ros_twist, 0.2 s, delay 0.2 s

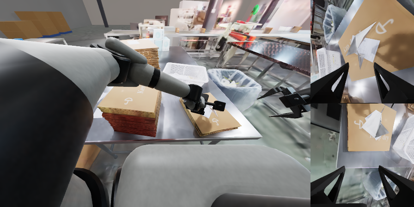R 340 -471 189, 32 31 -90, 89 23 39, 88. L 416 -217 109, 39 -56 -73, -74 29 -61, 64. Base. Camera 63 61 499, 69 0 -72, 0 -100 0

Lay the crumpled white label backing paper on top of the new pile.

right_twist: {linear: {x: 0.000, y: 0.000, z: 0.000}, angular: {x: 0.00, y: 0.00, z: 0.00}}
right_gripper: {position: 0.089}
left_twist: {linear: {x: -0.017, y: 0.048, z: 0.146}, angular: {x: -0.02, y: -0.03, z: 0.02}}
left_gripper: {position: 0.065}
cmd_vel: {linear: {x: 0.000, y: 0.000}, angular: {z: 0.00}}
